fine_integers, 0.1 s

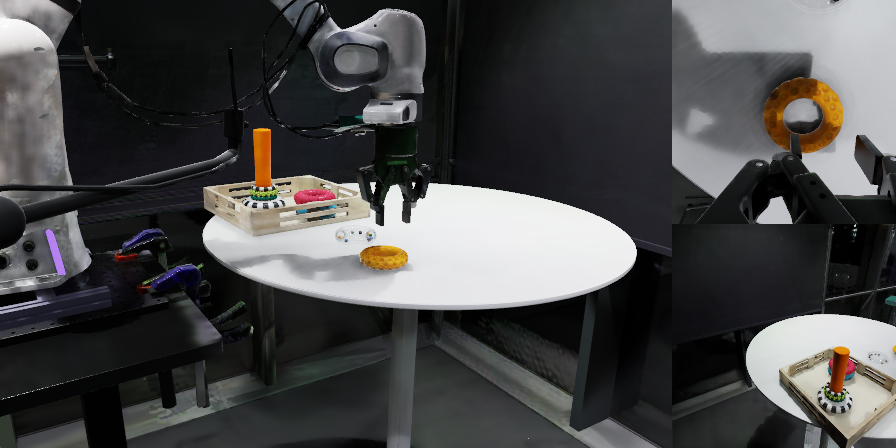R 557 -205 84, -2 -1 -100, 99 -13 -2, 49. Camera -48 -1037 359, 49 83 -27, 86 -50 0
55671,-20525,8368,-23591,-20707,371,4902

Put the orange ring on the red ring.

56508,-20719,7850,-23410,-20895,106,4826
